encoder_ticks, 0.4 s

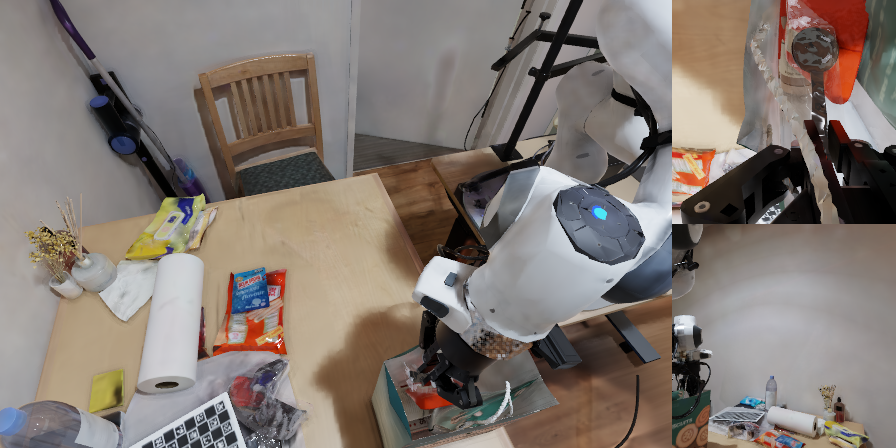R joints -3 9 37 -126 -20 142 52, 500 312 243, 20 -1 -98, 5 100 0, 13. Camera 674 429 788, -17 -61 -77, -96 27 0
2019,2151,2466,618,1824,3661,2637,13

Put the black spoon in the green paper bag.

2020,2157,2466,627,1825,3655,2635,0
